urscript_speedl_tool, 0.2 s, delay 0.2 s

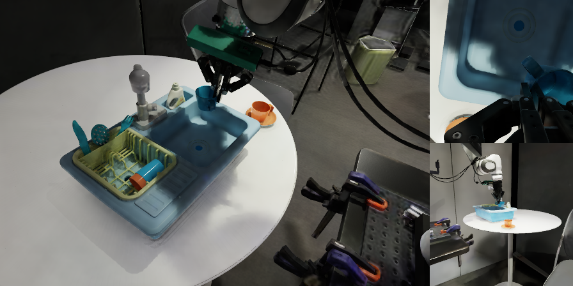R 42 365 551, -12 99 4, -92 -12 38, 4. Camera 524, 6 69 72, 100 -9 0

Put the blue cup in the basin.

speedl(in_tool([-0.013, -0.009, 0.076, 0.00, 0.00, 0.00]), a=5)
rq_move(255)
